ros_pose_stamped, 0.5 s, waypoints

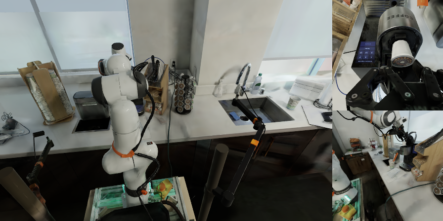R 695 61 359, 56 6 -83, -8 100 1, 50. Camera -516 -86 915, 79 -12 -59, -15 -99 0
pose: {position: {x: 0.6950, y: 0.0611, z: 0.3589}, orientation: {x: -0.039, y: 0.956, z: 0.018, w: 0.292}}
gripper: {position: 0.0497}

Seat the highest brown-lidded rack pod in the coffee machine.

pose: {position: {x: 0.7167, y: 0.0635, z: 0.3154}, orientation: {x: -0.042, y: 0.951, z: 0.017, w: 0.305}}
gripper: {position: 0.0093}
